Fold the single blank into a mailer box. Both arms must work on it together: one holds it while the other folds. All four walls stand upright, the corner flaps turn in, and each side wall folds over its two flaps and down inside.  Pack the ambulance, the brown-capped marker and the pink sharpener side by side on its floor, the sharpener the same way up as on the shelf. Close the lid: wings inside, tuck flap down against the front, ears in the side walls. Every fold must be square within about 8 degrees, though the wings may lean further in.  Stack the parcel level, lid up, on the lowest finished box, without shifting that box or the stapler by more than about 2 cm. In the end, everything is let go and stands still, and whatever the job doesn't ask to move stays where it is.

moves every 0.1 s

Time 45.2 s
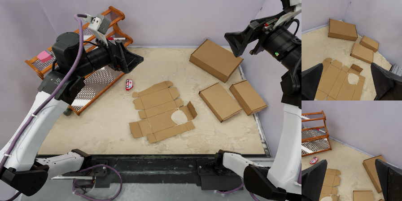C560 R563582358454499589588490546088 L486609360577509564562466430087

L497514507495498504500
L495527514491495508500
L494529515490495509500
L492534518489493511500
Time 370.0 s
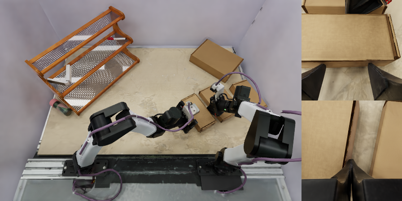C560 R574707354443565550576519562000 L553706342582536544547500412076

R498498500
R498498500 L499501500
R498498500 L499501500
R498498500 L499501500
R498498501 L499501500
R498498501 L498501500
R498498501 L499501500
R498499500
R498499500 L499501500
R499498500 L499500502
R500496501 L499499504
R502494501 L501497505
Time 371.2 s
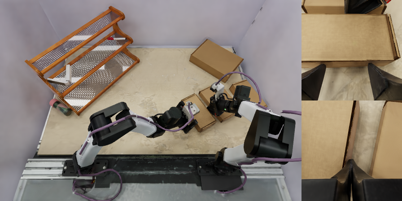C560 R574707355443565550576519562000 L553706342582536544547500412076

R503492503 L502494507
R505491502 L503493508
R507491502 L504492509
R508490501 L504490509
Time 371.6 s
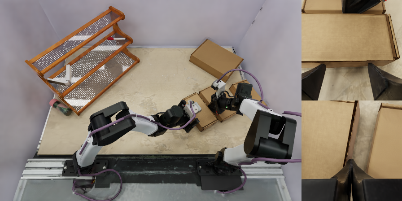C560 R575704356443565551576518562000 L555704343582536543547500412076

R507490501 L504490509
R507490500 L504492508
R506491499 L503492508
R506491499 L504492508
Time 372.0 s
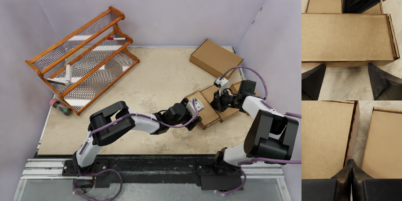C560 R577700358444565551576517562000 L557701344583536543547500412076

R506491499 L504492509
R506491500 L503492509
R506491500 L504492509
R506492499 L503493508
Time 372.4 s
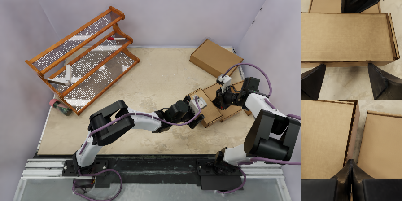C560 R579697359444565552576516563000 L560698345583536544547500412076

R506493498 L503494508
R505495497 L503496508
R504496497 L502498508
R502499496 L500500507
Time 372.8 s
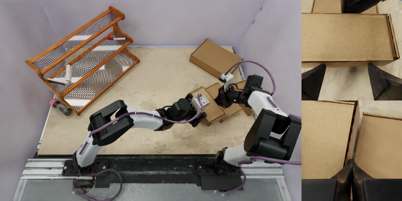C560 R581694360444565552576516563000 L561695346583536544547500412076

R500501495498500502500 L498503506
R499502495498500503500 L497505506
R499503495498501503500 L498505506
R500503495498501503500 L498504506
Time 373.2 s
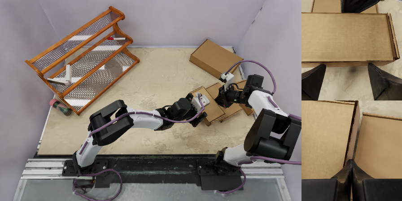C560 R581694360444565551576516563000 L562695346583536543546500411076

R500503495498501502500 L498504506
R499503495498500502500 L498504506
R499503496 L498504505
R499503496 L498505505
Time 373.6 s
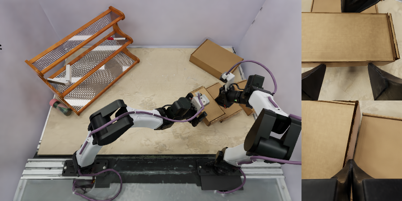C560 R581694360443564552576517563000 L562696346583536542546499411076

R499503496 L498504504
R499503496 L498501504
R499502497 L499498503
R500502497 L499496503
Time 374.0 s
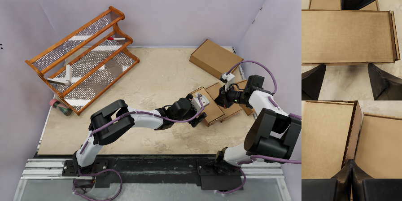C560 R581694360442564551576518563000 L561697346583538542545499411076

R500502497 L500496503
R500502497 L500496503
R502502498 L502495504
R503501499 L503494505
R507501502 L507494507
R510500504 L510494508
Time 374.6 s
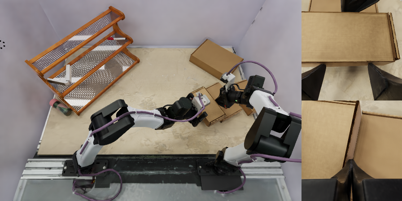C560 R583695360443564551576517563000 L563696347583537542545499411076

R512499506 L513496509
R512498506 L512499509
R511498506 L511500509
R511498506 L511500509
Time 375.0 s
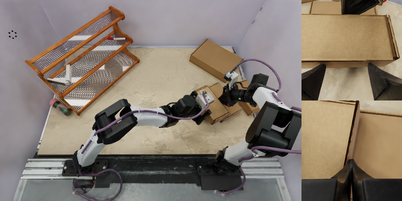C560 R587695362443565551577518562000 L567695349583536542545499411076

R511497506 L511499508
R511497506 L511499509
R511497506 L510500509
R511497506 L510501509
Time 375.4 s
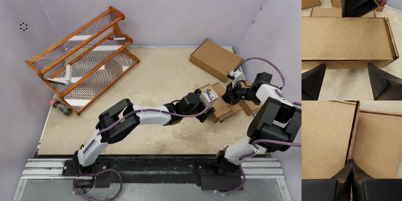C560 R592695364444565551577518561000 L572693351584535542545499411076

R510497506 L509503508
R510497506 L509505508
R510497506 L508506508500499503500
R511497507 L509505509
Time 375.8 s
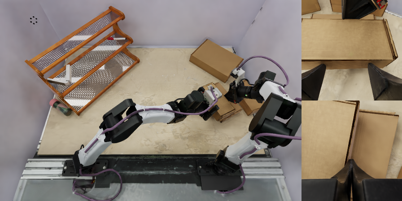C560 R595695366443565551577518561000 L575692353584535542545499411076

R511497507 L508506509
R511497507 L508506509
R511497506 L508508508
R512497506 L508508508
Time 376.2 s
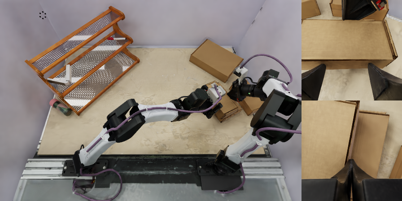C560 R599695369443564551576519562000 L580691355584534543546499411076

R512497506 L508509508
R512498506 L508509508499500503500
R511499506 L507511508499500503500
R510501505 L506512507499500503500
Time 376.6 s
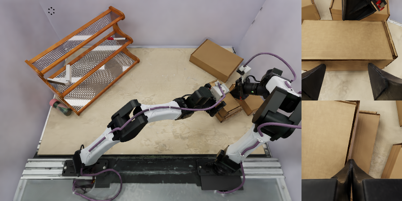C560 R603695371443564551576519562000 L584691358584534543546499411076

R509503504 L504515506499499503500
R508504503 L503516506499499504500
R507504503 L502517505499500503500
R507504503 L502517505499500503500
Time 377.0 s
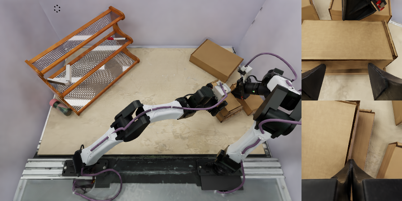C560 R606697372442564551576519562000 L586693359584534543546499411076

R505503502 L500515504499500503500
R505503502 L500515504499500503500
R504503502 L498515504499500503500
R504505501 L498517503499500503500
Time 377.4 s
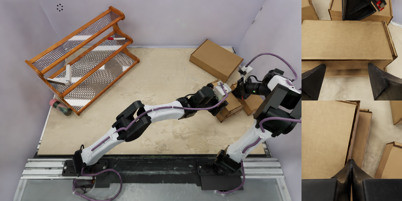C560 R607697373442563551576519562000 L587694359584534543546499411076

R503507501 L497519503499499503500
R503506500 L496519502499500504500
R503506500 L496518502499500503500
R503505500 L496516502499500503500
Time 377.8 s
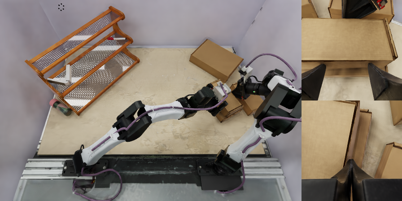C560 R607698373441562551575520563000 L587695360583535543546499411076

R504505500 L496514502
R504505500 L496513502
R504505500 L496513502
R504505500498500497500 L496513502
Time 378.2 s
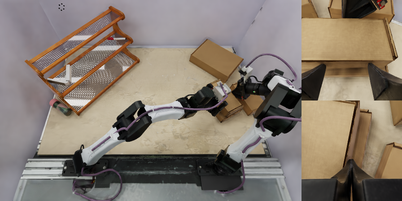C560 R607698374441562551575520563000 L587695360583535543546499411076

R504504500498500497500 L496513501
R503503500499500497500 L496513502
R504503499499500497500 L496512501
R503502500499500497500 L496511501
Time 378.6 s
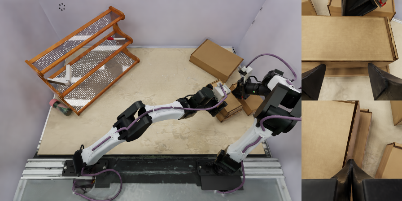C560 R607698374441562551575520563000 L587697360583535542546499411076

R503502499499500497500 L497507501
R503502500 L497506500
R503502500 L497506500
R503502500 L497506500
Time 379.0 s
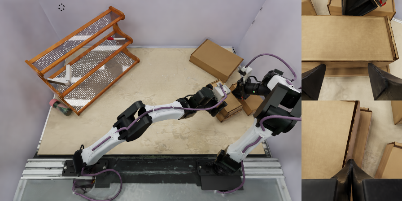C560 R607699373441563550575520563000 L587697360583535542546499411076

R503501500 L497506500
R502500500 L497505500
R502500501 L498505500
R502499501 L498504499
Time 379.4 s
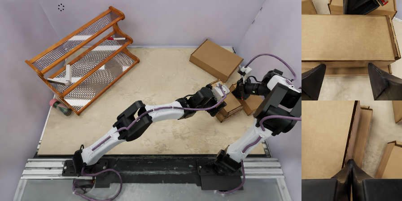C560 R607699373442564550575520563000 L587697360583535543546500411076

R502499502 L499504499
R502499502 L499504498
R502499502 L499503499
R502499502 L499503499
R502499502 L499503498
R502499502 L499503499
R502499502 L499503499
R502499502 L499503499
R502499502 L499503499
R502499502 L499503499
R502499502 L499502498
R502499502 L500502498
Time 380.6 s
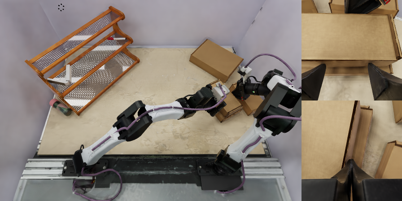C560 R607699373442564550575520563000 L586698360583536543546500411076

R502499502 L500501498
R502499502 L500501498
R501499502
R501499501
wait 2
L501499499
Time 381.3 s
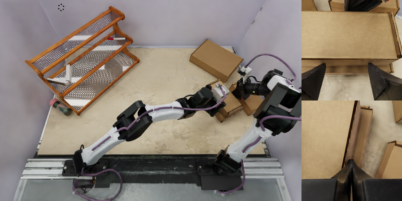C560 R607699373442564550575520563000 L586699360582537543546500411076

L501498499
L501498499
R504499503 L496498497
R508498505 L492498495
R511492505 L485493492
R512488502 L483476491502500496500
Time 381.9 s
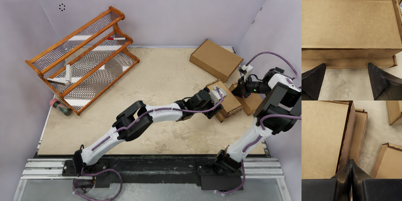C560 R609698375442564550575519563000 L582704358581540542546500411076

R513480497 L473471486
R514474493 L472454485503499494500
R513471488 L476438486505499490500
R509473486 L483429490506499487500
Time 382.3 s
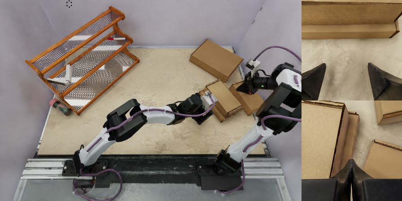C560 R613689375443564551576518563000 L570706352578548541546501411076

R505478484497499503500 L489433494506499487500
R507484488 L495447497505499489500
R510484489 L495459497504499491500
R513486491 L495465496504499492500
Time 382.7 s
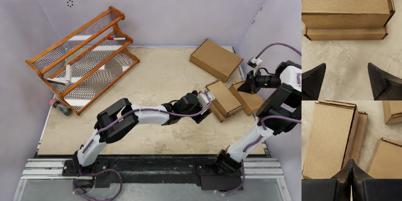C560 R612685373440565547574522564000 L566698351580543542546501411076

R515486491502502499500 L493466495503499493500
R516486493503503499500 L496461497504499492500
R518486494504503498500 L499457498504499491500
R519485494504504498500 L500458498504499491500
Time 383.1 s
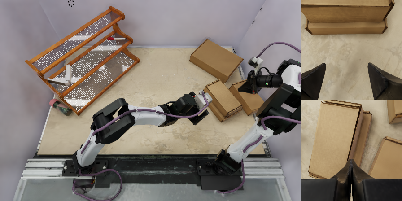C560 R611682371438565545572525565000 L562698349580544541546501411076

R521484494504504498500 L499461497504499491500
R522484495505504497500 L498463497504499492500
R523485496505504497500 L500465498504499492500
R523489498506504496500 L503465499504499492500
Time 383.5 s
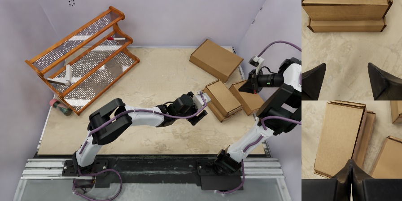C560 R610680369437564543571527565000 L560696348580544542546501411076

R524490499506505496500 L505466500504499492500
R524492500506505496500 L506467500503500492500
R524492500506505496500 L506468500503500492500
R524492500506505496500 L506468499503500492500
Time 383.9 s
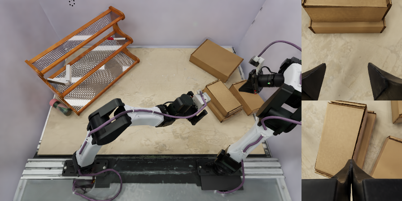C560 R610680369437564543571527565000 L560694348580542542546501411076

R524493501506505496500 L505470500503500493500
R523493501506505496500 L505478499502500494500
R522494501506505496500 L503491499
R522494502506505496500 L501502499
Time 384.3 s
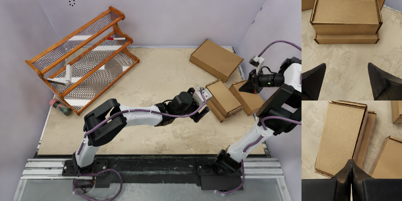C560 R610680369437564543571526566000 L562686348583535543546500411076

R521494502505505496500 L500508499
R520494502505505497500 L499508500
R520494502505505497500 L499508500
R520494502505505497500 L499508500
R520494502505505497500 L499508500
R520494502505505497500 L499507500
R520494502505505496500 L499507500
R520494502505505496500 L499507500
R521494502505505496500 L499507500
R520494502505505496500 L499507500
R520495502505505496500 L500506500
R521495502505505496500 L500505500
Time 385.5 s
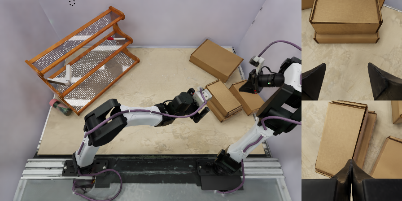C560 R610679369436564543571526566000 L562687348583535543546500411076

R521494502505505496500 L500504500
R520494502505505496500
R520494502505505496500
R520494502505505496500
R507491506505501497527
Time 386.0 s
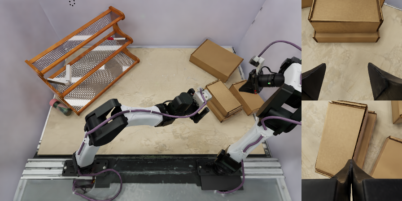C560 R610679369436564543571526566002 L562688348583536543546500411076

R492487510506496497527
R491486511506496497523
R481484514506493497528
R472483517506490497527
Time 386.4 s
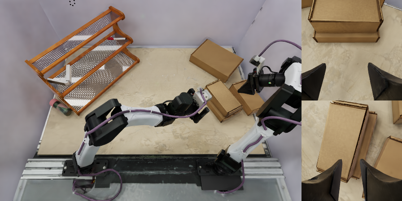C560 R610678369437564543571526566043 L562688348583536543546500411076

R465482519506488497519
R464486517504488498500
R456492513501487500527
R500500500500500500527
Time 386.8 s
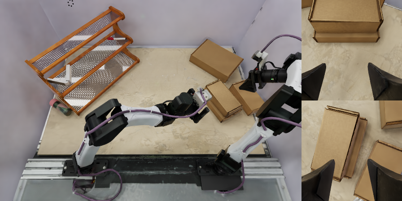C560 R612674372440565547571517568061 L562688348583536543546500411076

R500500500500500500520
R498501500
R496501500
R495501501
R494501501
R493501501
R492502501
R491502501
R490502501
R489502501
R488503501
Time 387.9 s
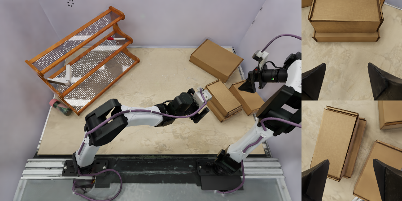C560 R612673372440565547571516568080 L562688348583536543546500411076

R487505501
R485506502
R485506501498499502500
R484506501497499502500
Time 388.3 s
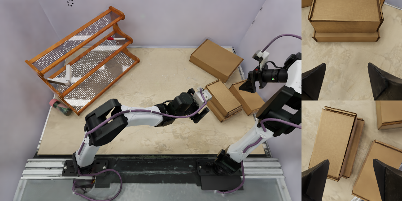C560 R613673373441565549572514568080 L562688348583536543546500411076

R484506500497498502500
R484506500497498502500
R484506500497498502500
R481506501497497502500
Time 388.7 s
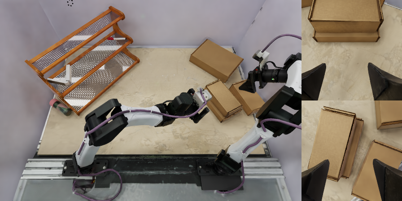C560 R613673373442565550573513567080 L562688348583536543546500411076

R478505501497496503500
R477505501496496503500
R474504501496494503500
R472504502496493503500
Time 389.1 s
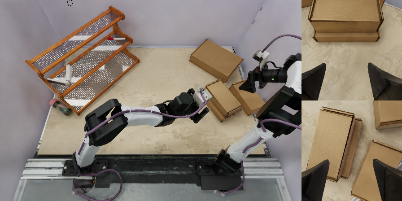C560 R613673373443564550573513567080 L562688348583536543546500411076

R471504502496493503500
R468504503496492503500
R465504504496491503500
R465504504496491503500
R462504503495491503500
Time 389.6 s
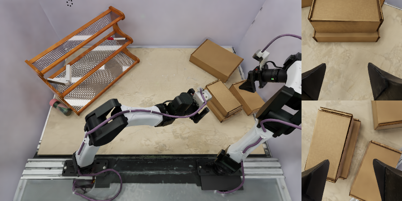C560 R614673374443564551573511567080 L562688348583536543546500411076

R458504503495490504500
R457504502494490504500
R457505500493490505500
R458505498493490505500
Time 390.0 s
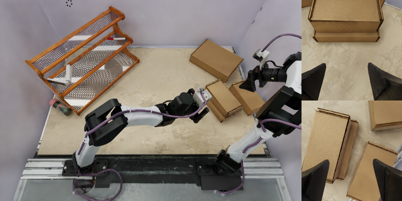C560 R614673375444564552573509567080 L562688348583536543546500411076

R458505497492490505500
R458505497492490505500
R458505497492490505500
R461505496492491505500
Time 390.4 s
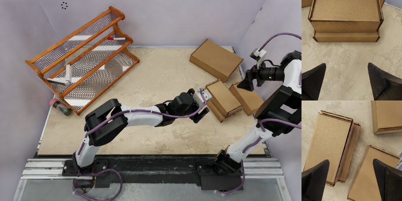C560 R611673376442564550571510570080 L562688348583536543546500411076

R469504495493493505500
R480504494494496504500
R489504495496498503500
R496504497
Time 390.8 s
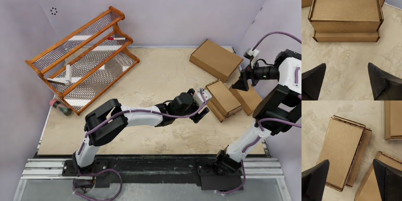C560 R604673375438565544567515573080 L562688348583536543546500411076

R498503499
R499503500
R500503500
R500503501
R500503501
R500502501
R500502501
R500502501
R500502501
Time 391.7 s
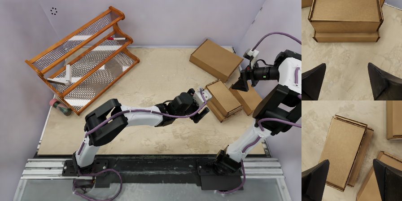C560 R604674375437565543567516572080 L562688348583536543546500411076

R500502501
hold
hold
hold
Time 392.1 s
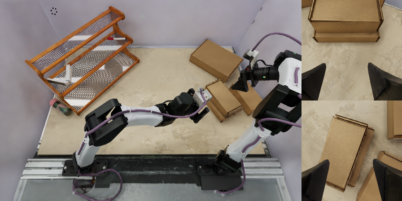C560 R604674374437565543567517572080 L562688348583536543546500411076

hold
hold
hold
hold
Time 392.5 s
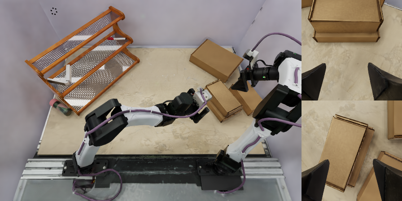C560 R604674374437565543567517572080 L562688348583536543546500411076

hold
hold
hold
hold
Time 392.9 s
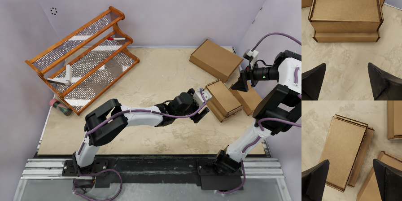C560 R604674374437565543567517572080 L562688348583536543546500411076

done
